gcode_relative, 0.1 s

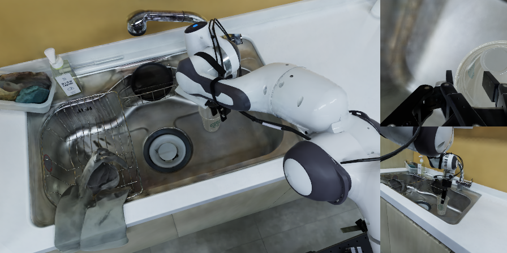R 670 96 -71, -35 -15 -92, 84 38 -38, 44. Camera 220 354 816, 44 -15 -89, -31 -95 0

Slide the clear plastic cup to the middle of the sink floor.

G91 G1 X-2.6 Y-1.3 Z-4.9 A0.0 B0.0 C0.0 S44.2
